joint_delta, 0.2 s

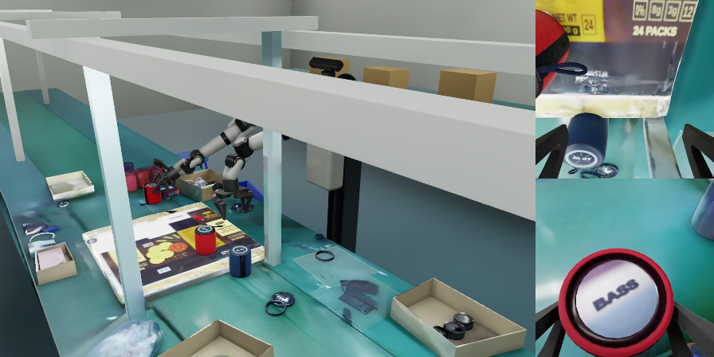R joints -36 29 -26 -31 52 1 -5, 611 -468 68, 82 -21 -53, -25 -97 0, 76. L joints -72 18 -80 -64 2 41 -68, 528 146 152, -3 15 -99, -100 -6 2, 89. Camera 1289 1517 859, -52 -78 -34, -83 55 0

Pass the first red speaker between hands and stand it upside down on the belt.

R497504493500506500502486 L500500500500500500500501
